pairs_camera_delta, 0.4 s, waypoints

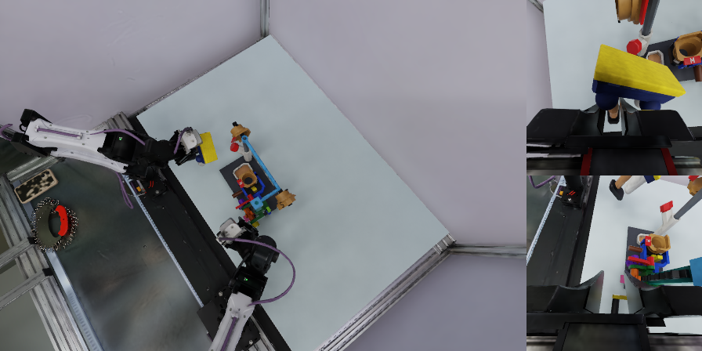R -94 159 830, -54 -61 58, 76 -65 1, 41. L -232 -98 864, 66 -31 69, 44 90 -2, 24. Camera 955, 0 -26 -97

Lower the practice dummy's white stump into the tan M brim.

R: position x=+0 y=-1 z=-1 rotation rx=+0.3 ry=-0.3 rz=+0.3 grip=-1 | L: position x=+72 y=+23 z=-64 rotation rx=+6.8 ry=+23.2 rz=-4.1 grip=-24
